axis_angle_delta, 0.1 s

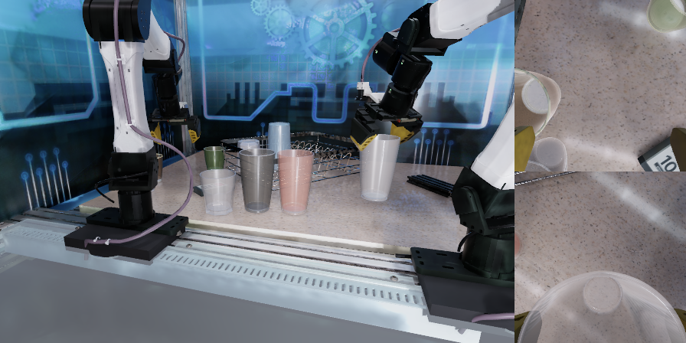R 244 -152 162, 35 26 -90, 62 -79 1, 81. L 322 398 130, 35 8 -93, 29 -96 3, 91. Camera -508 -101 294, 92 28 -27, 29 -96 0

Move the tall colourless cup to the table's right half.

right position: 0.1 -2.5 -0.8; rotation: -0.01 0.09 -1.00 4.9; gripper: 4.0
left position: -2.7 2.9 0.2; rotation: 0.09 0.22 0.97 6.7; gripper: 9.2
